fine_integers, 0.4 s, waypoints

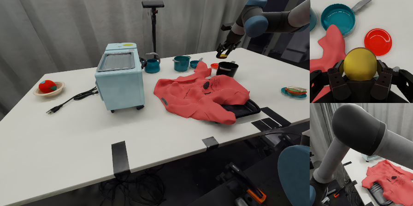R 734 -340 127, 38 -6 -92, -6 -100 3, 61. Camera 145 386 407, 72 -29 -63, -40 -92 -4
73373,-33961,12670,30353,-865,5983,6085

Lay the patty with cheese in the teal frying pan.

83154,-30016,12264,30989,5488,6650,2104
